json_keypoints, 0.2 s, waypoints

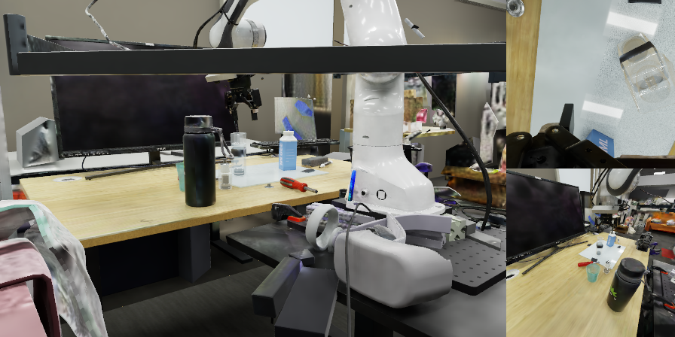R 565 -25 199, -4 -11 -99, 98 19 -6, 87. Camera -585 776 286, 80 -58 -18, -59 -81 0
{"arm": {"points": [569.9, -11.9, 317.8, 513.0, -35.3, 201.8, 617.8, -15.1, 195.5]}}

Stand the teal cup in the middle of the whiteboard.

{"arm": {"points": [568.6, 33.4, 314.5, 509.1, 12.7, 199.3, 614.3, 30.2, 191.4]}}
